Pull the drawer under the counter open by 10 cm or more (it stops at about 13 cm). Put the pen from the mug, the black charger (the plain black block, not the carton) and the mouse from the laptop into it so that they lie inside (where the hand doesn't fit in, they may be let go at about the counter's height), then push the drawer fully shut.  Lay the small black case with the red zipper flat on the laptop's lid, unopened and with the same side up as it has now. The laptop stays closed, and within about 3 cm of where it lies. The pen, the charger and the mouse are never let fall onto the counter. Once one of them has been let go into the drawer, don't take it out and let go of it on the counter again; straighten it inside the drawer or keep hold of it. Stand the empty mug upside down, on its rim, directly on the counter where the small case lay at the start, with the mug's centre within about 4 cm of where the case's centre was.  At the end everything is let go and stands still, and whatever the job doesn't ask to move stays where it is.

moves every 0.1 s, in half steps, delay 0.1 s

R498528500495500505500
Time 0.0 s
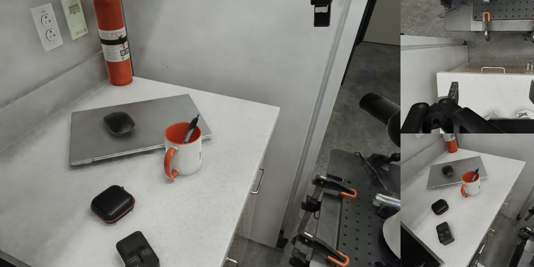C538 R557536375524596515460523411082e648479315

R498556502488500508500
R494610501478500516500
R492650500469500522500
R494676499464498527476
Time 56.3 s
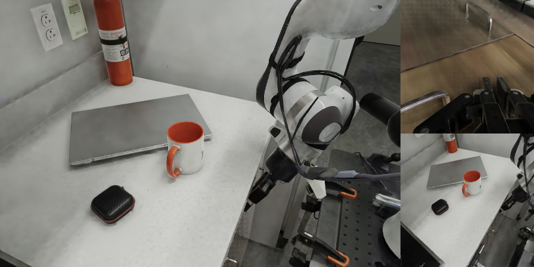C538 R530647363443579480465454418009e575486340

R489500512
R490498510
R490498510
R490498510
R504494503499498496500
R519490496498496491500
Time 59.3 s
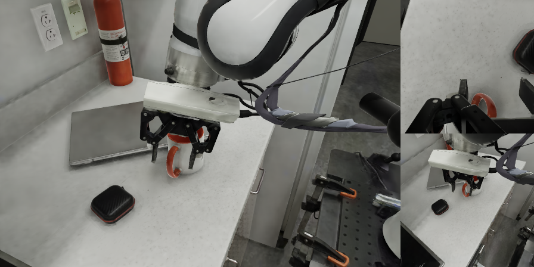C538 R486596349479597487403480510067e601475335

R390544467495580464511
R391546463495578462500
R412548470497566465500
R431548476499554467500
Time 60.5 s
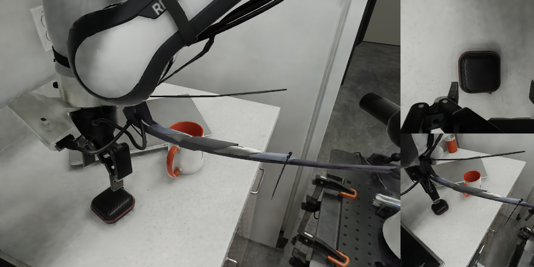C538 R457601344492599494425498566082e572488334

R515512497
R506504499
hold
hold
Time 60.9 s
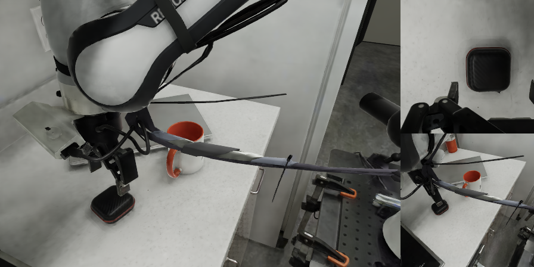C538 R460603343496600494425501566082e572488334

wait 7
R498522500
R494544499500498500500
R490566498500496500500
R484584499
R480568498499494504500
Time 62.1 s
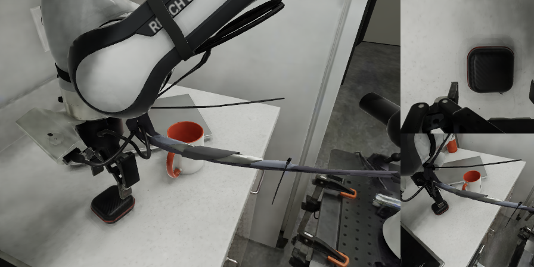C538 R460607343497600494425502566082e570490334

R478546498499496506500
R478524498499496506500
R478510496498498508500
R478520496498498508500
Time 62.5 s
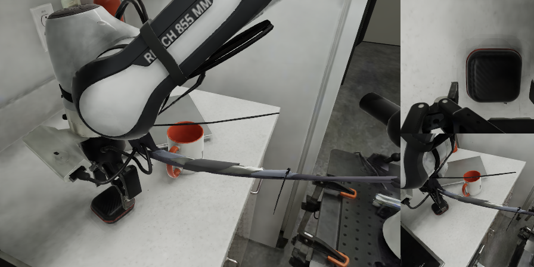C538 R460613344498600495424502565082e567492334

R479538494498498508500
R481554492
R484564491
R491550492
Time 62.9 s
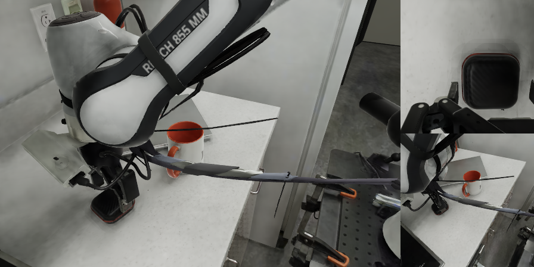C538 R458617344497600495423500564082e565494334

R497530493
R497514493
R497504493
R497504493495500503460
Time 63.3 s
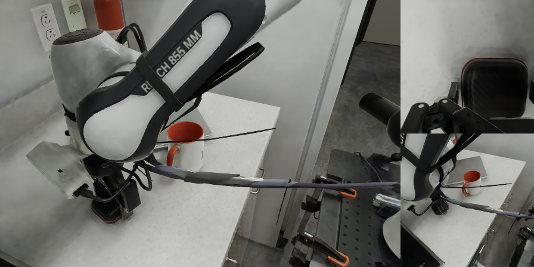C538 R458621343497600495423501564082e563496333

R497504493495500503460
R497504495497500504460
R497504495497500504460
R499504496497500504460
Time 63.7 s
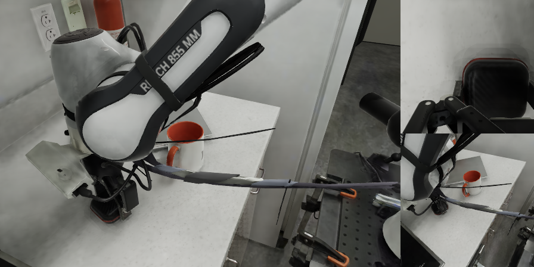C538 R458621343496600495423501564073e563496333

R501504496498500502460
R502504498
R504504499
R504504499
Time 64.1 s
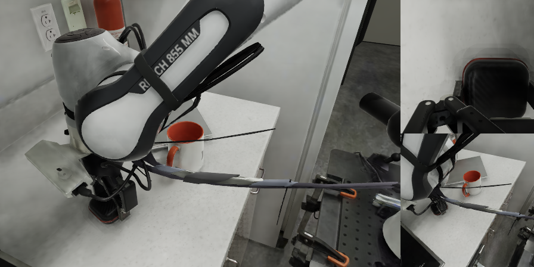C538 R457621343495600494423500564073e563495334

R504504499
R504504499
R504504499
R504504499
R504504499
R504504499
R504504499
R504504499
R504504501
R503486505
R504470509
R505442538500502500490
R507414567500504500490
R510406610500508498490
R514408640499510496490
R514434660499510496490
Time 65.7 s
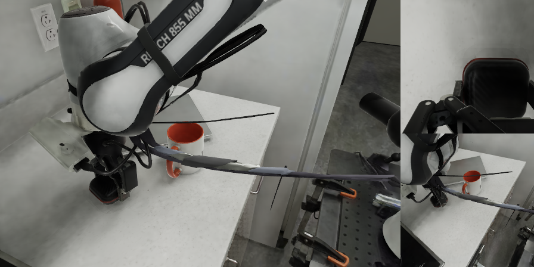C538 R457613353493600495425498566073e566493336

R513458666499510496490
R511482668497510495490
R505496664497510493490
R499504665497510493490
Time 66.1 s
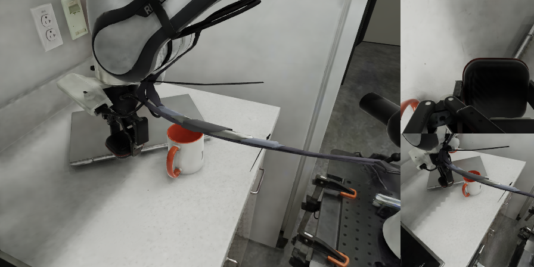C538 R460608379492600495429498571073e568493343

R493508664499510494490
R489512645499508494490
R487516624499506494490e464558558
R486522581499504494490e468552545
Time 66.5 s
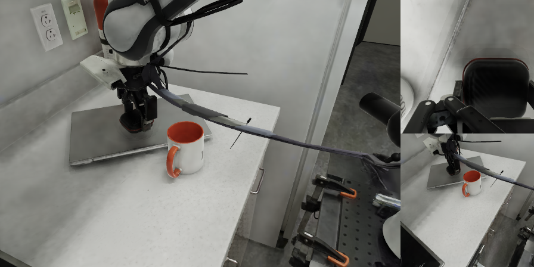C538 R462610403492600495433498575073e564498351

R485526546
R486524520
R487518505
R487506503
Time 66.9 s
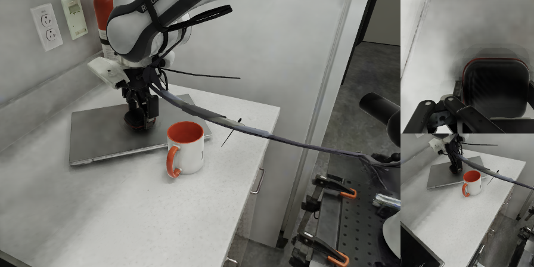C538 R462615411493600495435499576073e561503356

R491502504
R493502505
R495502505
R495502505
R495502505
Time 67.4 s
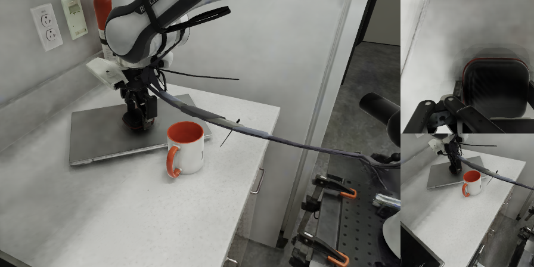C538 R461616411492600495435499576073e561503356

R497502505
R499502506
R501502504
R501502504
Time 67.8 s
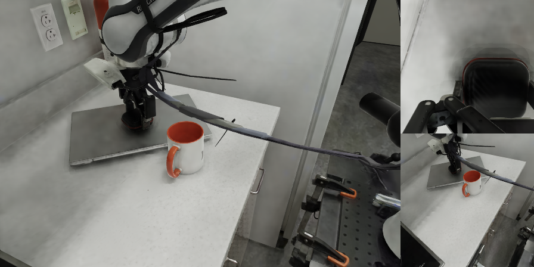C538 R460616411494600494434500575073e560505356

R504502503
R504502503
R504502501
hold
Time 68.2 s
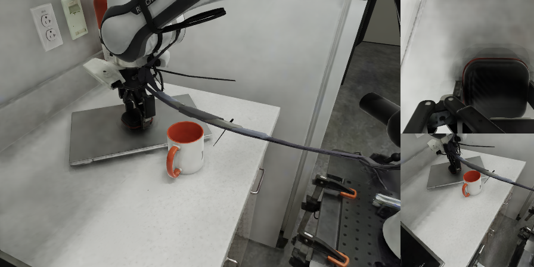C538 R460616411495600495434500575073e559505356

R504500501500500500514
R504500499500500500510
R502500498500500500510
hold
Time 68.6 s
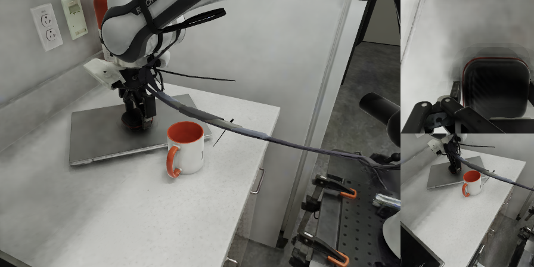C538 R460616411495600495434501575080e559505357

R498492498
R496488497
R496488497
R496488497
R498488498
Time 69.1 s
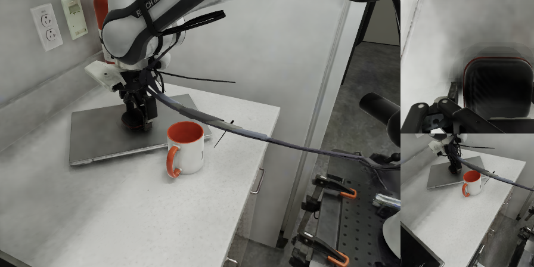C538 R460617411495600495434501575082e559506357

R498492498
R500496498
R504484499
R506472499
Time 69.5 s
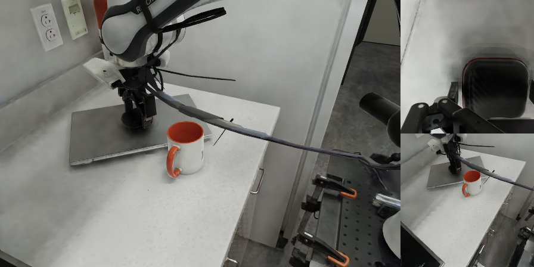C538 R460616411495600495434500575082e560505356

R513446488498498500500
R521424478498494500500
R540414443496486499500
R557412410494478501500
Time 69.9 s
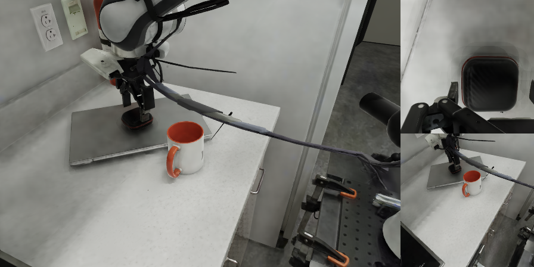C538 R459608411493600495434499575082e562501355

R578420379492470500500
R595428362492464500500
R611440357492462500500
R621448357491462502500
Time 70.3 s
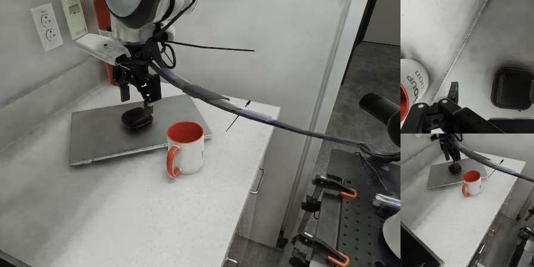C538 R465596395492599491424500565082e573490349

R621464359493462503500
R616478362493464505500
R595494385494470507500
R576506407496476507500
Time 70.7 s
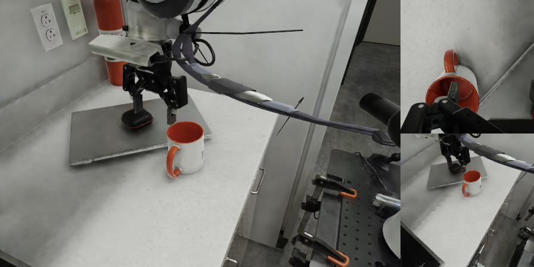C538 R480590374494599486414502551082e587480342

R548510444496484507500
R526508473496492507500
R510506492497496505500
R500502498497498505500
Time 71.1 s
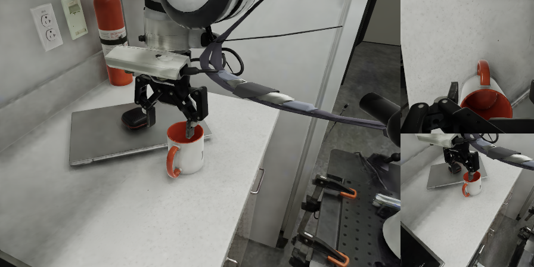C538 R487590365495599485410502543082e596477339

R496502499497498505500
R496502501497500505500
hold
hold
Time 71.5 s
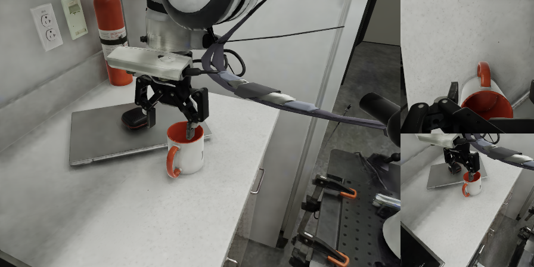C538 R487591364494598484410501543082e596477339

hold
hold
hold
hold
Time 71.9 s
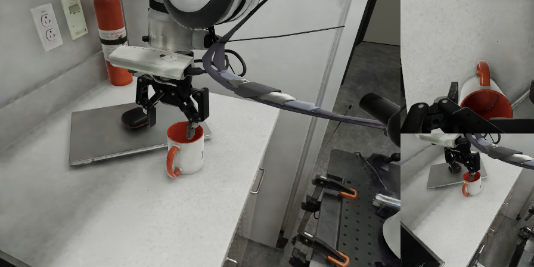C538 R487591365493598483410501543082e596477339

hold
hold
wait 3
R497512493513500495491
R496524489525500489491
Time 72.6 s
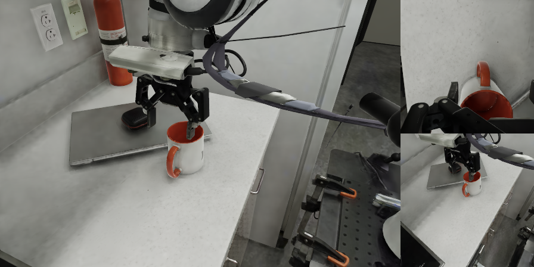C538 R487591365493598483410500543081e596477339

R494548480548502477475
R487566473564502468482
R481580472568502469471
R476584477563504470480
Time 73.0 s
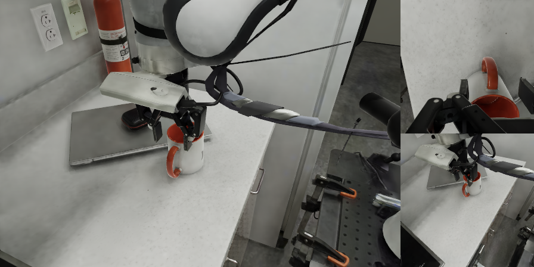C538 R489596361503600506409500542057e593477336

R478578500546504477489
R481568521530506484500
R485550534517506489500
R488534536512504492500
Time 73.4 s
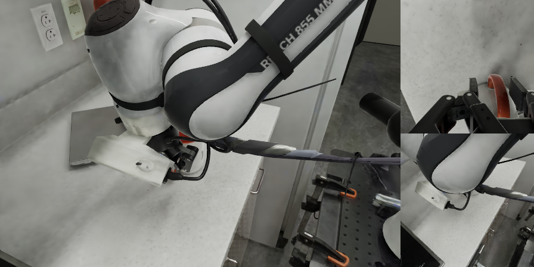C538 R488608357512596526409500542041e583482334

R488518530509504496500
R485508522507502497500
R484502517507502497500
R485502515506502499500
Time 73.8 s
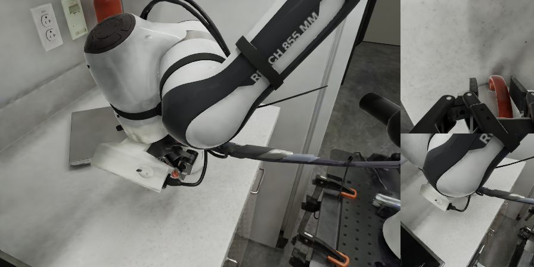C538 R488611359514595528410501543041e580483334

R485502515507502497500
R487502516507502497500
R489504514
R494504509
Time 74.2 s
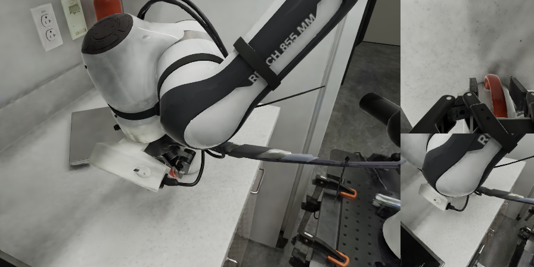C538 R487611360514595530410500543041e579484334

R499502504
hold
R502498498
R503496496
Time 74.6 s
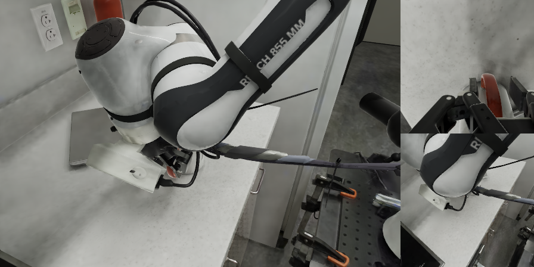C538 R486612361516594531410500544041e577485334

R502496498
hold
hold
hold
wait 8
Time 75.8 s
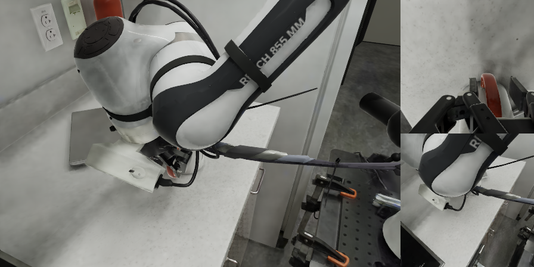C538 R486611361516594531410500544041e577485334

hold
R504502499
R504502499
R504502499498500500460
R502502498498500500460
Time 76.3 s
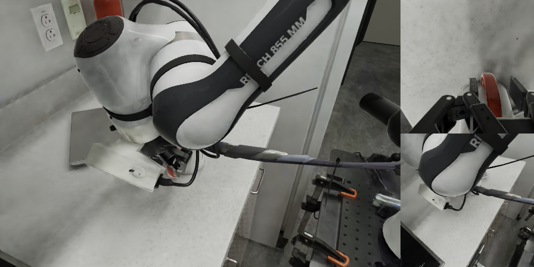C538 R486611361516594531410501544039e578484334

R502500498498500500463
R500500498498500502472
R500500498498500502481
R500500498498500502485
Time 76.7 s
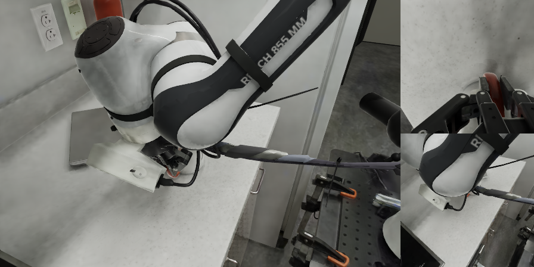C538 R487611361516594531410501544016e578484334

R498500498500500502485
R498500500500498502485
R496500499
R496500499
R494500499
R494500499
R496488499493500503490
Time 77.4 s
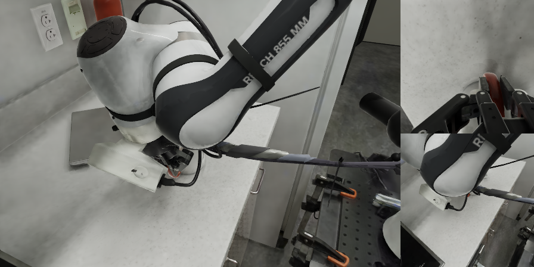C538 R487611361516594531410501544016e578484334

R496474499489500506490
R502436502472502515490
R509402508459502520490
R518370514445504530490
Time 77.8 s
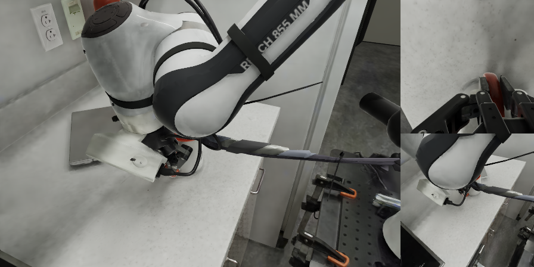C538 R486608360512597522411501545016e582482335

R525352517435504538490
R529366516428504542490
R532390513428504544490
R535424509426504542490
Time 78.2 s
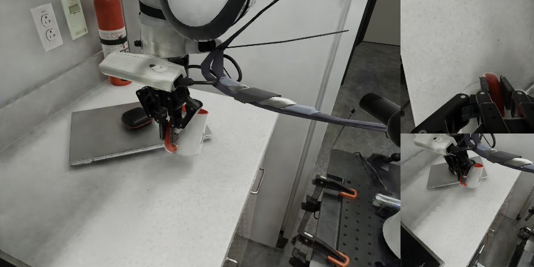C538 R487588363493599486412500547016e597476338

R534448505425502540490
R528472502425502540490
R524486503423502539490
R518512504422502541490
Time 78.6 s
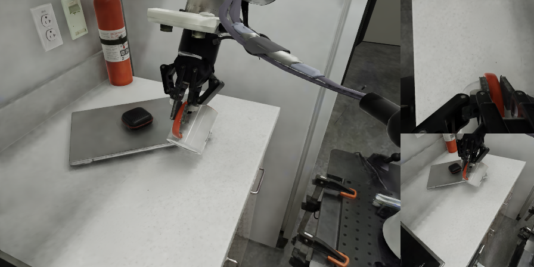C538 R493581365470582451413499550016e605475341

R513534507422502541490
R504552509431502537490
R498562510441502531490
R490554508459500520490
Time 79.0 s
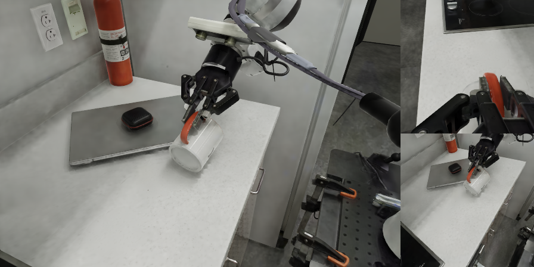C538 R498585366454550427415498552016e598477348

R485542505471498512490
R481520504482496507490
R478504506487496505490
R482502507492496500490
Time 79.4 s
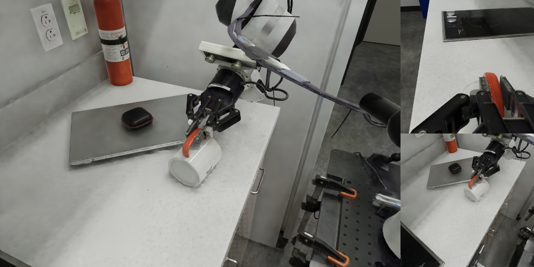C538 R498593366450537422416498554016e589482355

R487502505492496498490
R489500506492498498514
R489500506492498498509
R489500506492498498509
